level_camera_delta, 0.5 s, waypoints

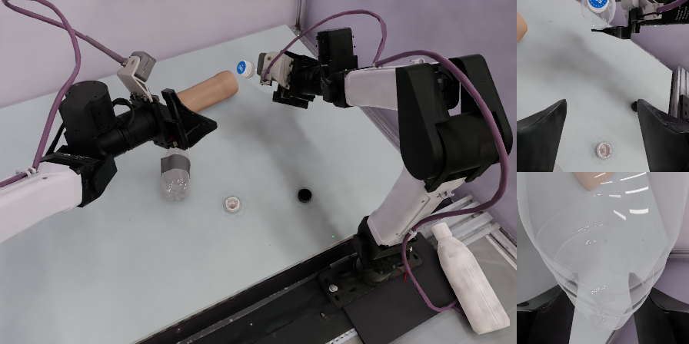R 66 579 641, -63 50 59, 16 -66 73, 52. L -115 503 459, 70 17 69, 68 -44 -58, 73. Camera 700, 0 83 56, 100 0 0

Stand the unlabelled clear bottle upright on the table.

R555506579468551596459 L494498492456518444501
